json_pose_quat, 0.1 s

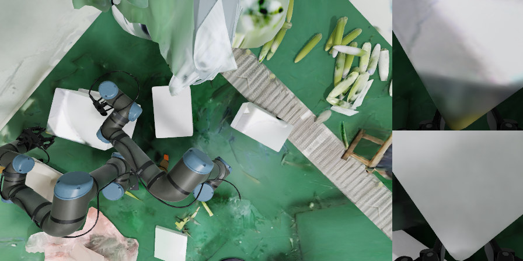R 467 230 418, -22 26 -94, 80 60 -2, 48. L 319 607 415, 31 -28 -91, -76 -65 -6, 51. Camera 452 -213 1565, -10 0 -99, 1 -100 0
{"right": {"position": [0.467, 0.230, 0.418], "rotation": [0.158, -0.443, -0.880, -0.070], "gripper": 0.048}, "left": {"position": [0.319, 0.607, 0.415], "rotation": [0.062, 0.885, -0.415, 0.204], "gripper": 0.051}}

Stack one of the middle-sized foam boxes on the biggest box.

{"right": {"position": [0.467, 0.232, 0.421], "rotation": [0.158, -0.442, -0.880, -0.074], "gripper": 0.087}, "left": {"position": [0.319, 0.607, 0.416], "gripper": 0.088}}
